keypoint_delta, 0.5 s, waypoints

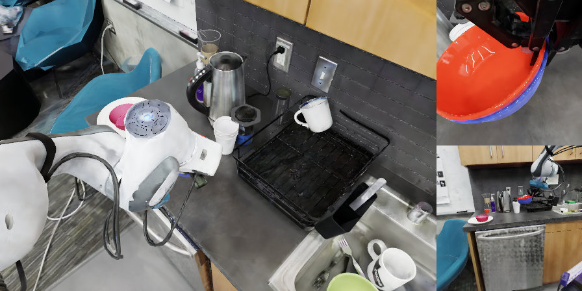R -62 608 438, 13 92 38, 45 29 -85, 10. Camera 910, -1 76 65, 100 1 0

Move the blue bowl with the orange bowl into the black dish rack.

R533466505500501497492496514
